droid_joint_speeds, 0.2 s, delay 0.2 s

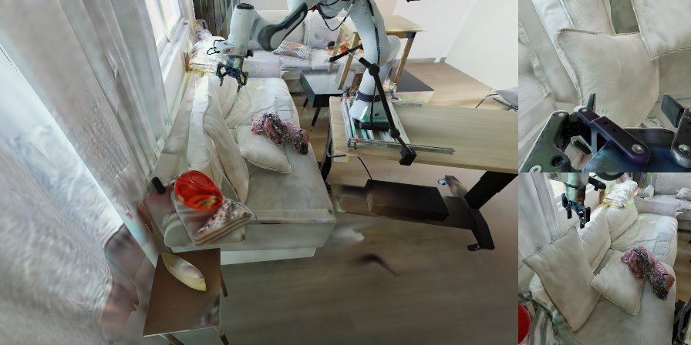R joints -30 45 61 -93 -51 126 -41, 707 221 586, 27 4 -96, -96 8 -27, 82. Camera 385 1268 1098, 12 -70 -71, -99 -17 0

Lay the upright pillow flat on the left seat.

[0.11, 0.08, 0.01, 0.16, 0.00, -0.06, -0.19, 0.01]
